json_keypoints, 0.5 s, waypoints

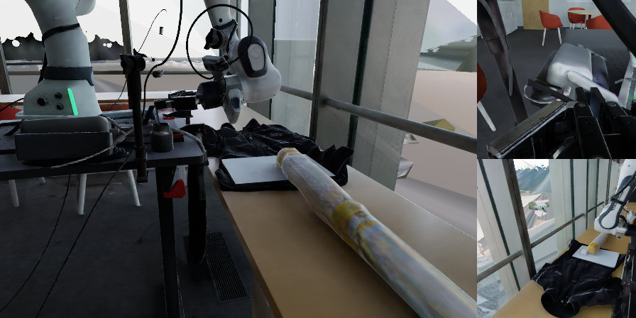R 242 -204 225, -98 -15 -12, -15 99 2, 10. Camera 243 -1041 357, 23 92 -32, 97 -24 1
{"arm": {"points": [360.2, -186.0, 239.4, 244.7, -218.8, 224.6, 240.1, -189.4, 225.1]}}

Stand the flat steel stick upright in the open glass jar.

{"arm": {"points": [364.1, -187.3, 213.5, 247.5, -214.7, 201.0, 244.6, -195.0, 201.0]}}
